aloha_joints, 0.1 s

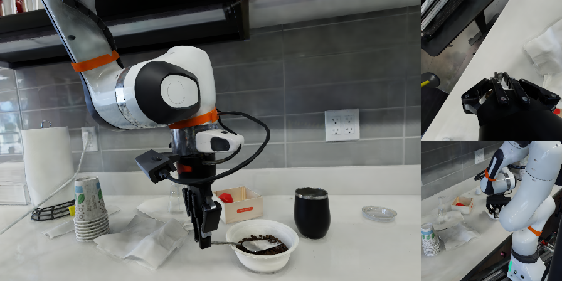R joints -3 -12 -14 -166 -6 154 26, 335 -94 94, 0 0 -100, 61 80 0, 20. Camera -16 -311 322, 88 46 -10, 46 -89 -7
[-0.058, -0.214, -0.246, -2.893, -0.111, 2.685, 0.452, 0.23]

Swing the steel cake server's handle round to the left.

[-0.067, -0.211, -0.244, -2.891, -0.114, 2.681, 0.451, 0.01]
